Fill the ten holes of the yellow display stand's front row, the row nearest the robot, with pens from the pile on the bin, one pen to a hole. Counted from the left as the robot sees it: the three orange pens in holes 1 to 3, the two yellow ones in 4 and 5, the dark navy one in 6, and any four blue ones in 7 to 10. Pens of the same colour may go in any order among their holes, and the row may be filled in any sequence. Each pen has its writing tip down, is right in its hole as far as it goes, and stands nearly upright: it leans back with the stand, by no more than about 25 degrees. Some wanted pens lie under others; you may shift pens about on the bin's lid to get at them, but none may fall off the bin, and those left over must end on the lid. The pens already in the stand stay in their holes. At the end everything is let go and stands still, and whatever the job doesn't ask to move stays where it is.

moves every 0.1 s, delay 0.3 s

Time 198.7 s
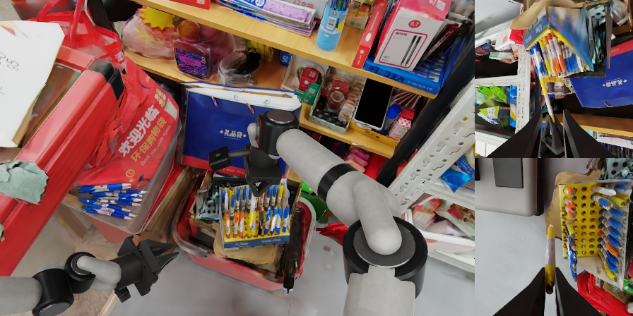C562 R515706339495595468491532594008e543615279 L472711309568555548442500582019e392616260

R497514507 L498497496
R498509504 L499497497
R497506499 L499498497
R498503498 L500499498
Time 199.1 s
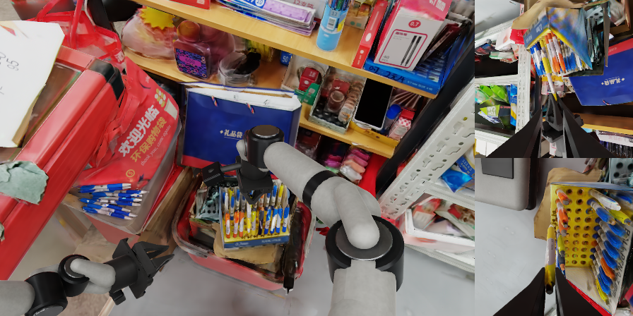C562 R514715340499595469487531594008e541620281 L470710307568555548442500582019e391614258

R498502498 L500499498
R498502498 L501499498
R499502499 L501499498
R499502499
R499502499
hold
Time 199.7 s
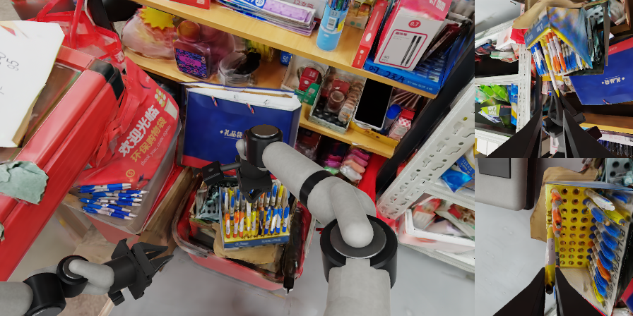C562 R513716340499595468487531594008e540622282 L470709307568555548442500582019e391614258

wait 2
R500504502
R500508504
R502510502
R502510498
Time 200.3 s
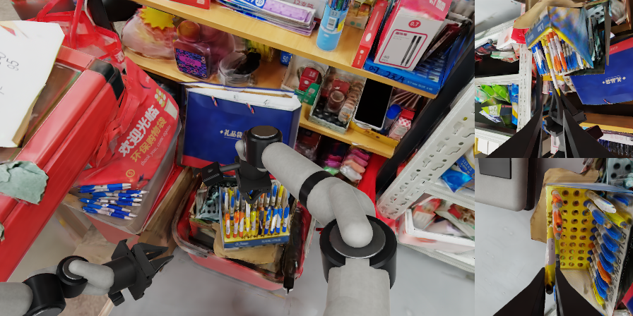C562 R513718340499595468486532594008e539623282 L470709307569555548443500582019e391614258

R501505499
R502502500
R502500500
hold
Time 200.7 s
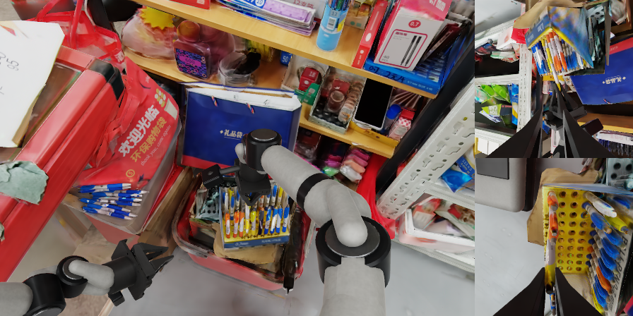C562 R513720340499595468486532594008e539624282 L470709307569555548443500582019e391614258

R503500501
hold
hold
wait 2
R501502499
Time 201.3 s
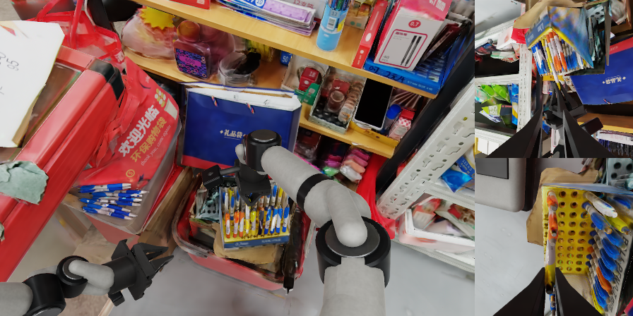C562 R513721340499595468486531594008e539625283 L470709307569555548443500582019e391614258

R500505498
R500509497
R500512496
R501513495
R500513495
R500511495
R500510496
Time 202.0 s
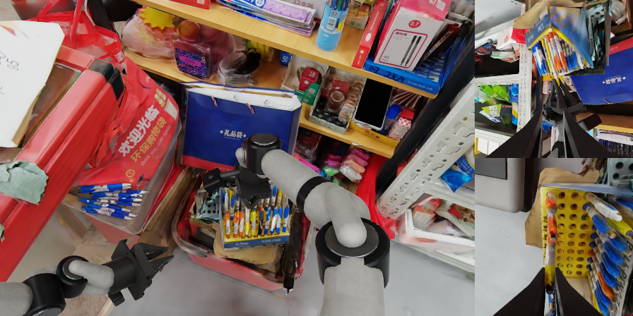C562 R513724339499595468486531594008e539626283 L470709307569555548443500582019e391614258

R500506498
R500503499
hold
hold
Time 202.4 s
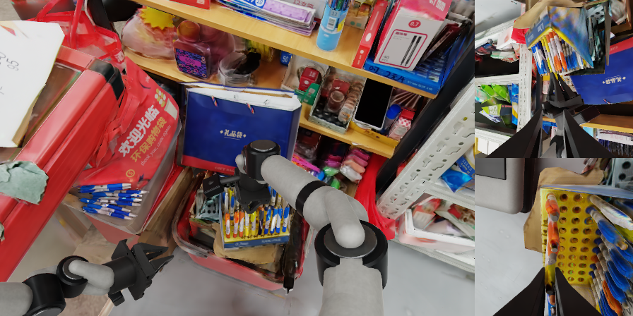C562 R513727337498595468486531594008e539628283 L470709307569555548443500582019e391614258

R500505498
R500509497
R500511496
R500511496
R500506497
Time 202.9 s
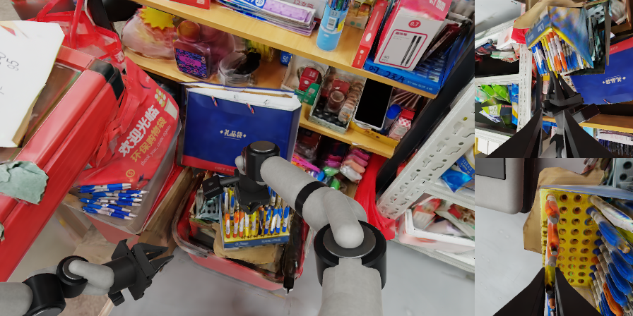C562 R513729337499595468486531594008e539629283 L470709307569555548443500582019e391614258

R500502498
hold
hold
R500500500500501500522
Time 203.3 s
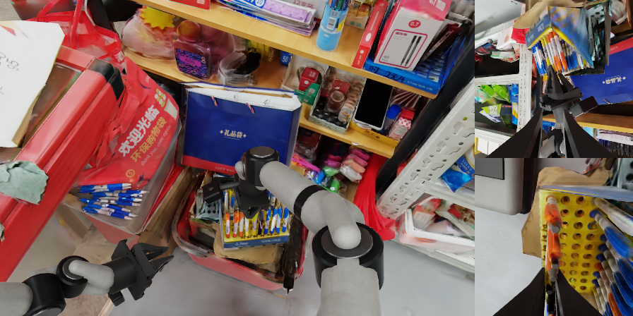C562 R513731336499595468486531594008e539630283 L470709307569555548443500582019e391614258

R500500500500501500522
R500489503500501500515
R500478506
R503464510
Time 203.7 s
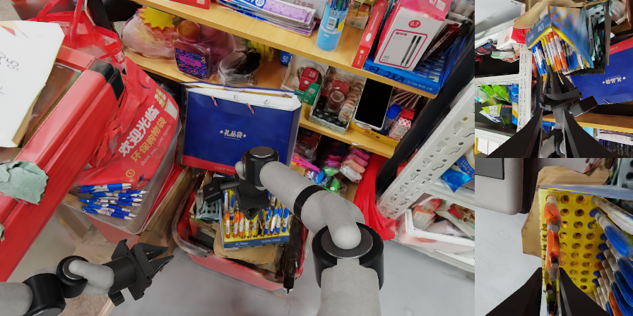C562 R513732336499595468486531594028e539629283 L470709307569555548443500582019e391614258

R510456514
R522458515
R528463515
R525475510
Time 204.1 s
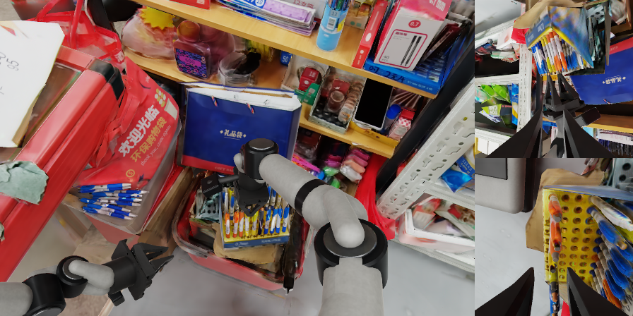C562 R514722339500595468487532594029e540625282 L470709307569555548443500582019e391614258

R519483507
R507491503
R501495502
R500497501
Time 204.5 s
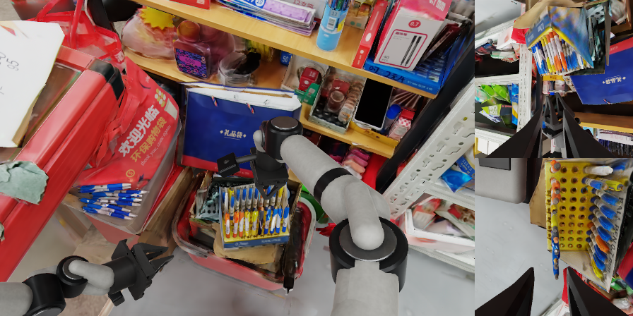C562 R523711343499595468488531594029e542620281 L470709307569555548443500582019e391614258

R500497501
R500497500
R500497501
R500498501
hold
